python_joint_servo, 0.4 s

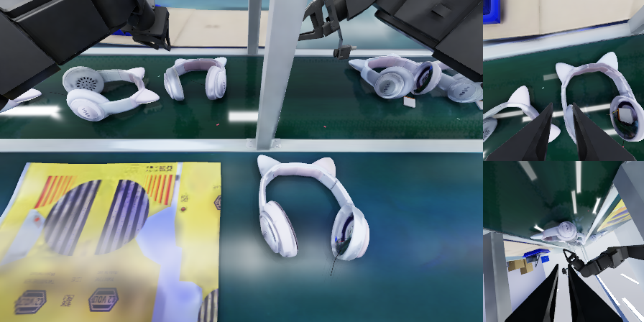R joints -78 29 77 -52 76 -51 -58, 689 -95 166, 3 82 -58, -93 24 29, 14. L joints 76 -35 -73 72 72 25 -68, 746 239 115, 46 -5 -89, -17 -99 -3, 31. Torso joints 148. Base. Camera 219 26 388, 51 -1 -86, -1 -100 0
right.servo_j([-1.366, 0.512, 1.337, -0.901, 1.326, -0.898, -1.016])
right.gripper.move(0.014)
left.servo_j([1.323, -0.609, -1.271, 1.261, 1.261, 0.439, -1.194])
left.gripper.move(0.031)
torso.move(0.148)
base.move(0.000, 0.000, 0.000)

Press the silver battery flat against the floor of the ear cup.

left.servo_j([1.323, -0.609, -1.271, 1.265, 1.258, 0.439, -1.194])
left.gripper.move(0.032)
